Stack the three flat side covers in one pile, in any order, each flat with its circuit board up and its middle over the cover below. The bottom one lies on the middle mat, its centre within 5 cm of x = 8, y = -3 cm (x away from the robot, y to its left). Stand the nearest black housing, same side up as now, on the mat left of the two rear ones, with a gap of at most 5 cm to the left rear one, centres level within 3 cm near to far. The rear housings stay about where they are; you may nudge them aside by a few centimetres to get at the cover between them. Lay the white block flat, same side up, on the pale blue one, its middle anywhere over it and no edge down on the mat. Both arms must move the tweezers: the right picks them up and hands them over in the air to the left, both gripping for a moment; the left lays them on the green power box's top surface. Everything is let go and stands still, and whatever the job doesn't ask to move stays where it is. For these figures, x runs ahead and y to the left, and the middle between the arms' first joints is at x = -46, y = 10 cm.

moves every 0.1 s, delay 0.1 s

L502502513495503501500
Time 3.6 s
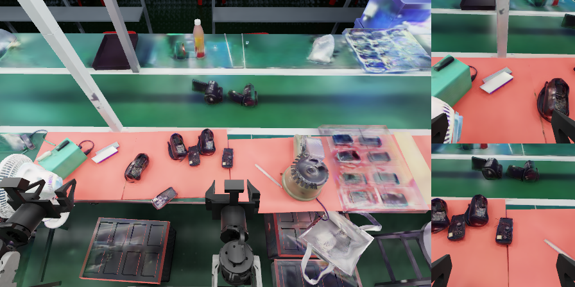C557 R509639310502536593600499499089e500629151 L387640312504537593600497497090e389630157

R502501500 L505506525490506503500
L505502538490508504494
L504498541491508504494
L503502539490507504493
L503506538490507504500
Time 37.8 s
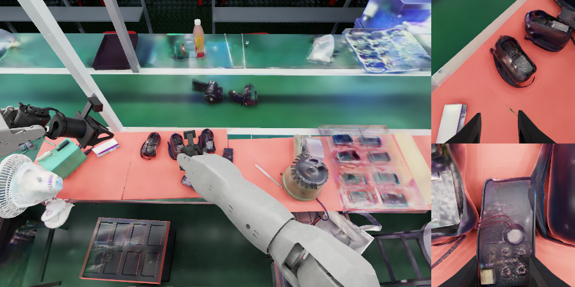C557 R478685352492590543599501516041e549611246 L411644356543580541569500427032e313568261

R503497482e516493495
R503498481e516492496
R504497487
R503488491
R502482490
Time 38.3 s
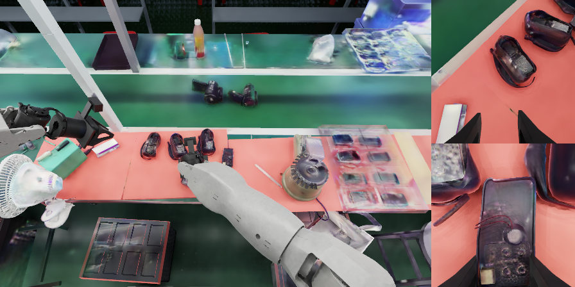C557 R479684344493590542599500516041e554610243 L411644356543580541569500427032e313568261

R500487493
R501497496
R500502497
R500502498
R501502498
R500502498
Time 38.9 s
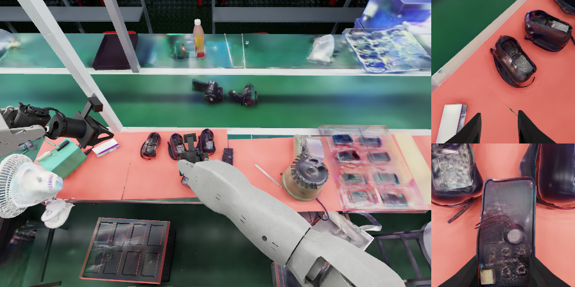C557 R479679343492590543599501516041e556609243 L411644356543580541569500427032e313568261

R500502498
hold
hold
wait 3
R501495499
R501490497
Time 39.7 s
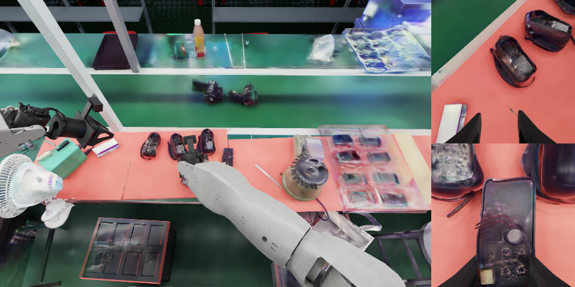C557 R479680342493590542599501516041e558607242 L411644356543580541569500427032e313568261

R502490494501494500490
R501491491501488500490
R505494490500484500490e524477505
R507494491501483499490e525472508
R508489497502482499490
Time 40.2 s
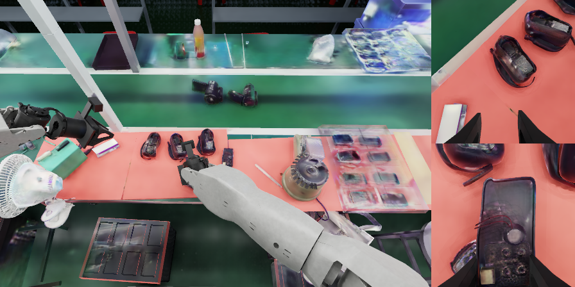C557 R479680334483591537593502536041e564602242 L411644356543580541569500427032e313568261

R508488499503482500490
R506492495502482500490
R506496491501482499490
R505498490500482499490e515474509
R504495492501482500490e513473511
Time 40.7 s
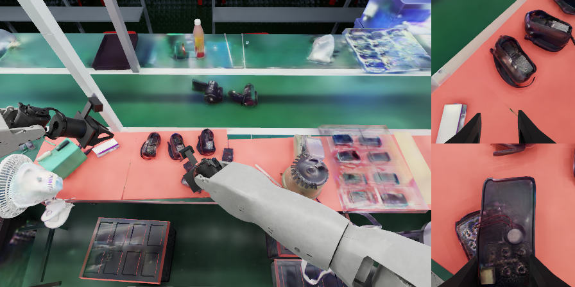C557 R481679328472591530577502564041e573592245 L411644356543580541569500427032e313568261

R504492498503482500490
R505492500503482500490
R504499498502483500490
R503504496501484500490
R504506500501492500490
